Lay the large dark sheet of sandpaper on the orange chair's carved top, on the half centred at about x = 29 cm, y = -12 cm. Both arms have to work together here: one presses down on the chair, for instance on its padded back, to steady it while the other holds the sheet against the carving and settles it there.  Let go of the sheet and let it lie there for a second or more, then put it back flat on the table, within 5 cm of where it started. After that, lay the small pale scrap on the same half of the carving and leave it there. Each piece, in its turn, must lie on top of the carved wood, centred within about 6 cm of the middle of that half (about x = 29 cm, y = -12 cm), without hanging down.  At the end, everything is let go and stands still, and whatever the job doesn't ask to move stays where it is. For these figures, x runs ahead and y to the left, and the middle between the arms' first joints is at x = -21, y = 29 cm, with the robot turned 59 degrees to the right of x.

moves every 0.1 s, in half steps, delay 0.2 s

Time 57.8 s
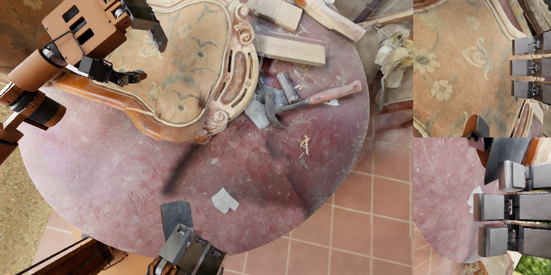C578 R492615218528590533416539463000e442598083 L458602330513599507521490597064e353594237

R517494523496498500500 L504508500498500504500
R517494523 L504508500498500504500
R517494523 L504508502498500506500
R515494523498500498500 L504508500
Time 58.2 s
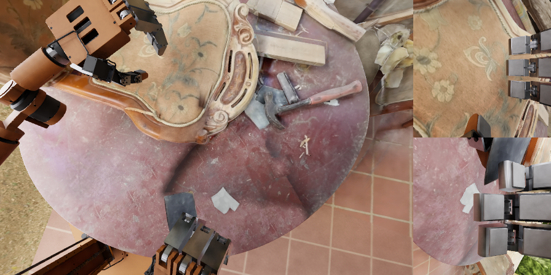C578 R495614224527591531416538461000e446600087 L459604331510599505521493598061e354594238

R511496519 L502506500500500504500
R511496519498498500500 L502506500
R515496521 L504508502
R517496523496500500500 L504508500e487502511
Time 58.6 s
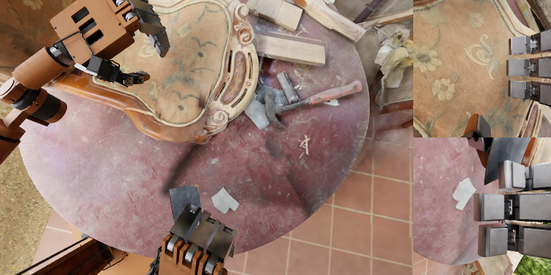C578 R498613228528591530417539460000e450601090 L460605331507600504521495598061e354595239

R515496525 L504508500e483504513
R517496525 L504508498
R515494523498498500500 L504510500
R515496521 L504510500
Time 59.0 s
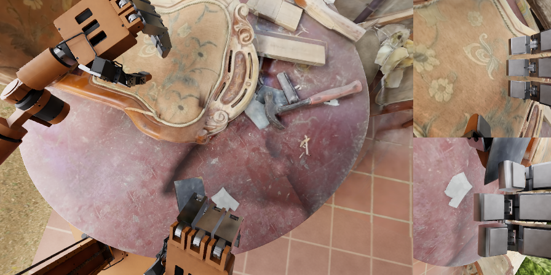C578 R501613233528592528417538459000e455602094 L460607331507600505521494598061e353595241

R517496521 L502506500e489502509
R517496523498500500500 L502504500e483502513
R517496523 L502506498
R517496523498498500500 L502506500
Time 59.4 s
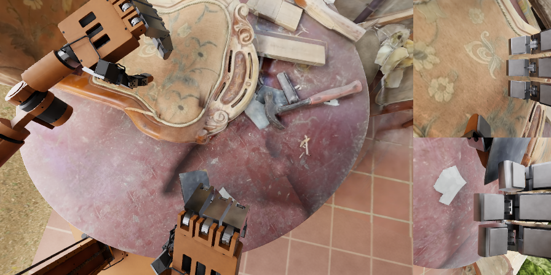C578 R504612238527592527417537458000e459603098 L461608331507600505521494598061e353595241

R517496523 L502504500
R517496523 L502504500
R515496523 L502506500e492502508
R509498513 Le487502509
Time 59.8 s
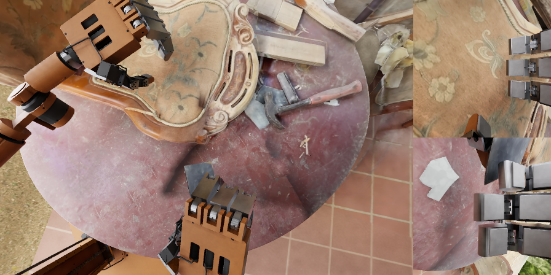C578 R508611242527593527418537456000e464603102 L461610331507600504521494598061e352595242

R511498513498498502500
R515498519
R517496523e515496525
R517496523
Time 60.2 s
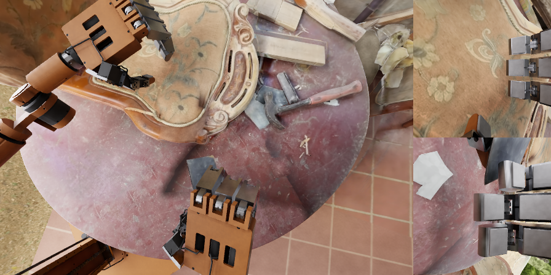C578 R510611246526593526418535455000e468602106 L462610331507600504521494598061e351596243

R517496523498498500500
R517496523
R519496523 Le490502507
R509498515 Le487502509
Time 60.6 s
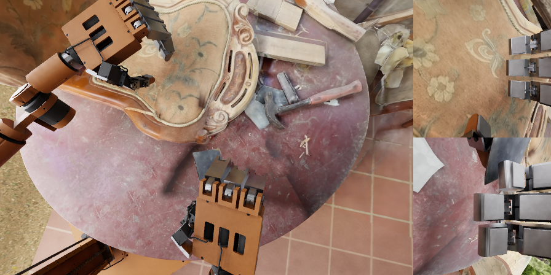C578 R514610251526593526418535454000e472601110 L462610331507600504521494598061e351596243

R509496515498500502500
R513498521
R515496523
R515496525500498500500
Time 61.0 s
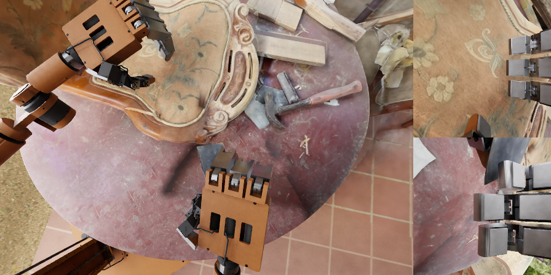C578 R516610255525594525418534454000e475600114 L462610331508600504521494598061e350596244

R515496525
R515496525498498500500
R513498523
R511498523
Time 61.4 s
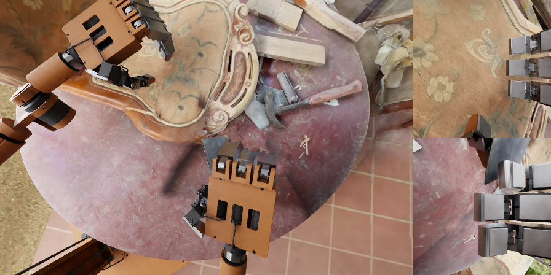C578 R519610260524594524419533453000e478599120 L462610331508600504521494598061e350596244

R509498525498500502500
R509496527
R511498527
R509498527500498500500
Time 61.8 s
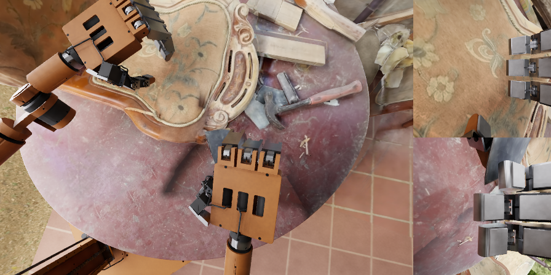C578 R521610265524594523419532452000e481597125 L462610331508600504521494598061e350596244

R509496527498498502500
R507496520
R505500522 Le492500508
R503504526 Le492500508
